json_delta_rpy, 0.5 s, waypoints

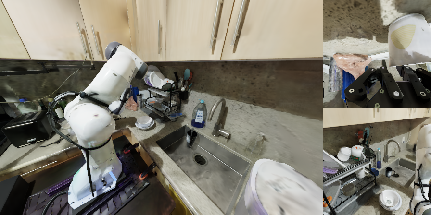R 211 580 97, 42 74 -53, -83 55 11, 30. Camera -9 -413 561, 62 66 -42, 73 -68 1

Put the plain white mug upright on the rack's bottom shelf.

{"arm": {"rotation": {"roll": 0.2, "pitch": 0.2, "yaw": -0.1}, "grip": 0.00}}
